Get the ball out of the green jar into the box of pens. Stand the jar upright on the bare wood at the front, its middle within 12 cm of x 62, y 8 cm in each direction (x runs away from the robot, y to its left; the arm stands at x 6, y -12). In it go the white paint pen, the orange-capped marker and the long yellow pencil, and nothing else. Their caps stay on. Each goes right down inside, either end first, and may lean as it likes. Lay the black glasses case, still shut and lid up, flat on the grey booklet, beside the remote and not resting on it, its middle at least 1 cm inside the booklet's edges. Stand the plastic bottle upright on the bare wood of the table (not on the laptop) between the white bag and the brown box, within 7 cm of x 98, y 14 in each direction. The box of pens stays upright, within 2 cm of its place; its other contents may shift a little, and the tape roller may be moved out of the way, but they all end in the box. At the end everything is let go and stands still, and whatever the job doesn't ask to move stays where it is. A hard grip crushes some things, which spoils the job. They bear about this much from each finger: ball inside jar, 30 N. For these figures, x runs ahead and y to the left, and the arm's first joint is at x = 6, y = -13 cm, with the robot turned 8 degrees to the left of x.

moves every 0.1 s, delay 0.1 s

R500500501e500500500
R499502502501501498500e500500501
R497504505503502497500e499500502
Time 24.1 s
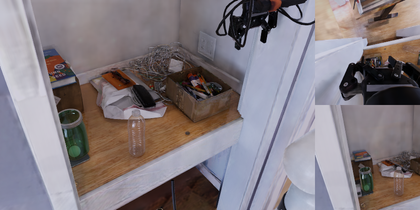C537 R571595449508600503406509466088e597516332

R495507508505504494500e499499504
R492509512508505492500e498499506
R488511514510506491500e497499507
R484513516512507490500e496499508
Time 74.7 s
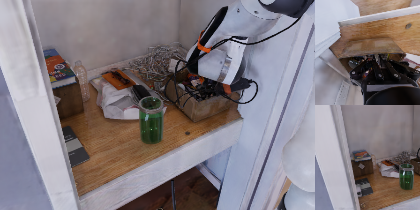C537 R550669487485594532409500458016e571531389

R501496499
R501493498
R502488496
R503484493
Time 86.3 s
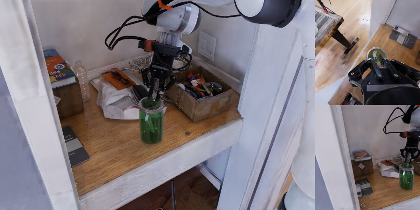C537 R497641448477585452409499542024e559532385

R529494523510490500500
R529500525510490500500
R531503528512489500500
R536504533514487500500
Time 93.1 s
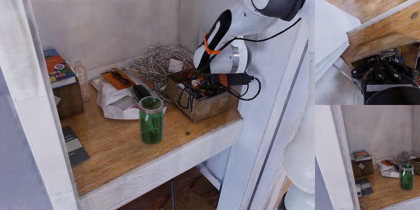C537 R558671491496598521402500483006e570533392

R500498499500500500494
R500500499500500500494
hold
hold
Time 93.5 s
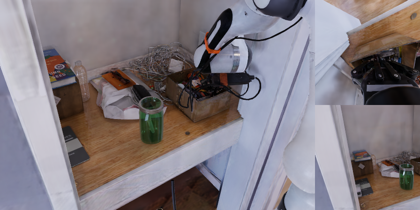C537 R558670491496598522402500483006e571532391

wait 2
R500496501
R500492501
R499488501
R498485500
R496488498
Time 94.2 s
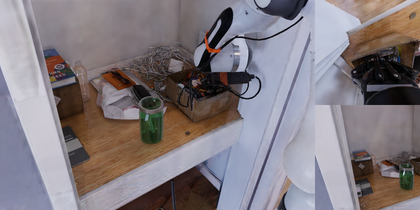C537 R558668492496597523402500483006e571532391

R494492495
R487496493
R482499492
R481486492498502499494
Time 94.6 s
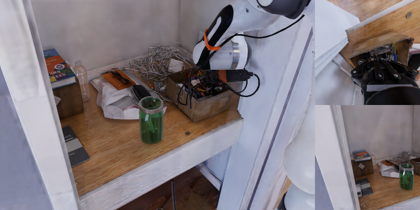C537 R555666492495597523402499481006e571530389

R483472493498502499494
R488455494498502499494
R492444495498503498494
R498456496498503498494
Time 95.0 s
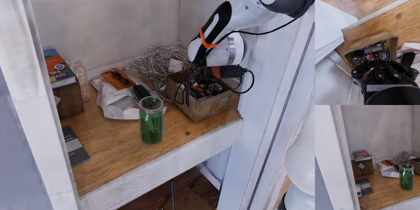C537 R548659490494597523402499480006e571528385

R501472497498503498494
R503489498498503498494
R505500499498503498494
R505504499498503498494
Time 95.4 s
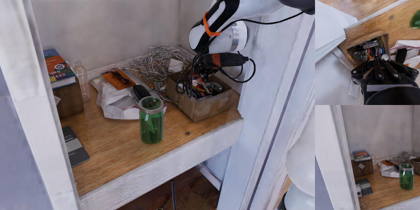C537 R547649490494597523402498480006e573524379

R504504500498503498494
R503503501498502498494
R501502502
R500501503
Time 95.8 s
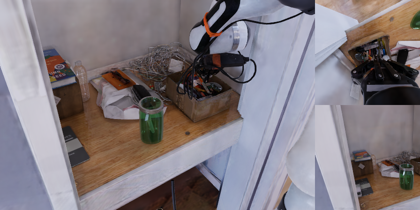C537 R548650489496598521402499482006e573524379

R499500504
R499500505
R499500504
R500500503
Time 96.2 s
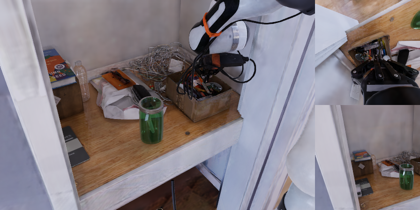C537 R548650489496598521401500483006e573525379

hold
hold
hold
hold
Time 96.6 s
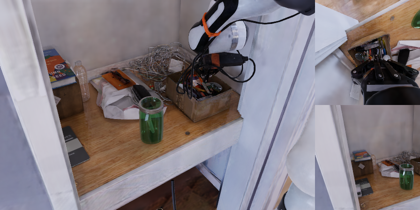C537 R548650490496598521401500483006e572525380

R495492494496502501494
R489485489492504501494
R480472482486507502494
R471461477481509502494
R466454473479510503494
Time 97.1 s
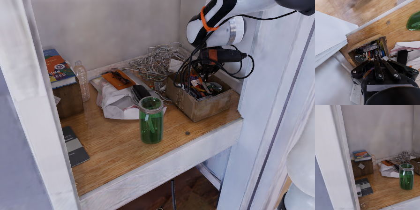C537 R546647487498599511401500487006e572525380

R462452472478511504494
R461454471477512505494
R462456472477512505494
R461458474476512505494
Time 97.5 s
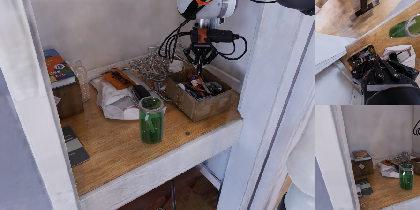C537 R538633478497599489400496499006e572524379

R461461476476512504494
R460463478476511504494
R459464480476511504494
R458467479476512505494
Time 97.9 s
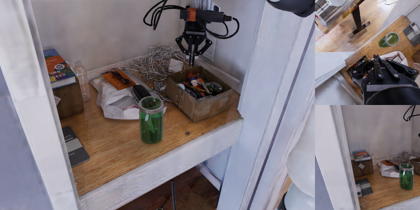C537 R528619468492594466401495511006e570526382

R457469479476512505494
R456474478476512504494
R456478478477511504494
R463485484482509504494
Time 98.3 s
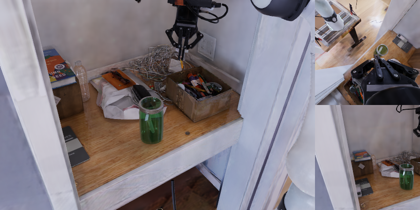C537 R518609459485583446403498523006e567531388

R463489483483509504494
R461489480482509504494
R464490480484508504494
R462489479483509504494
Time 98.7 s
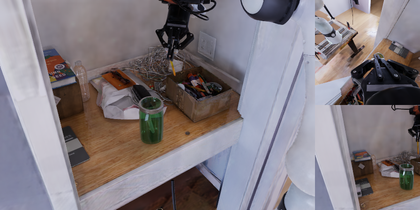C537 R508606452479572433405501531006e565535392

R460489477482510504494
R463489479484509504494
R463489477483509504494
R461489475481510504494
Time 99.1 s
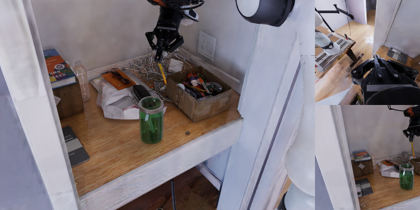C537 R498604445473560425407505537006e563537394

R465490477483510504494
R474507482484509504494
R482522487486508505494
R491534495489507505494
